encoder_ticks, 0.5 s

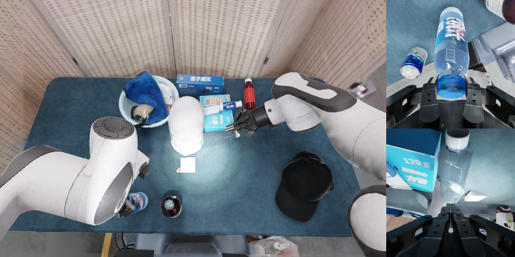R joints -30 35 25 -109 40 115 -9, 572 -160 119, -14 79 -60, -95 -28 -15, 1. L joints 7 -29 -23 -153 -2 102 -24, 259 201 237, -37 23 -90, -53 -85 0, 37. Camera 237 -16 865, 40 1 -92, 4 -100 1
1706,2451,2327,813,2508,3361,1941,1,2129,1723,1784,304,2026,3209,1780,37

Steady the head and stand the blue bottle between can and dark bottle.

1706,2451,2327,813,2508,3362,1941,56,2143,1835,1761,374,2069,3138,1741,0
